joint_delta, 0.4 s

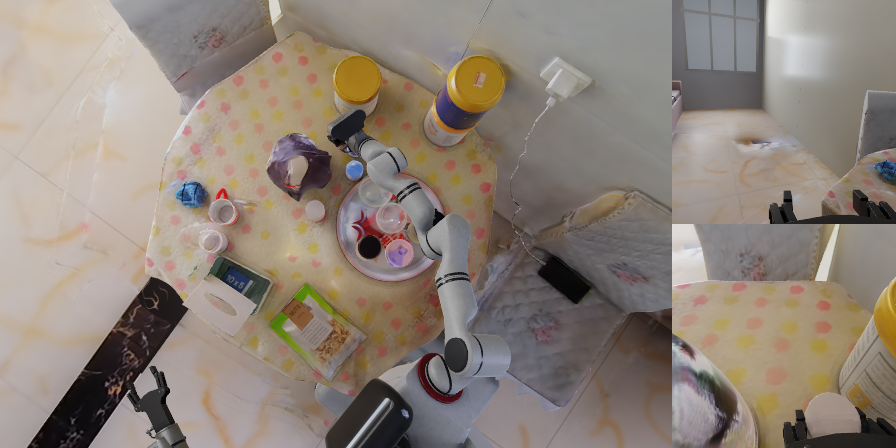R joints 42 83 -89 -27 -125 -44 173, 551 -509 92, 58 -15 -80, -24 -97 1, 50. L joints -11 -119 50 85 110 57 -120, 515 320 213, 92 -28 -28, -28 -96 5, 63. Camera 305 -203 1534, 6 -6 -100, -78 -63 -1

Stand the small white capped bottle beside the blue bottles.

R501500501499501501501463
